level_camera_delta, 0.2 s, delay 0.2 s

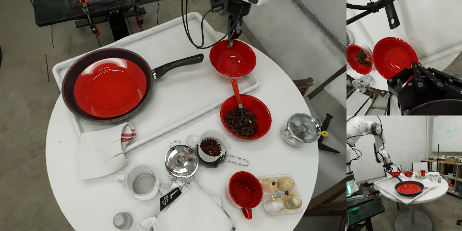R 212 602 606, -2 97 -23, 1 23 97, 4. Camera 688, 1 89 46, 100 -1 0

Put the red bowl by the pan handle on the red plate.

R420426513493501500496
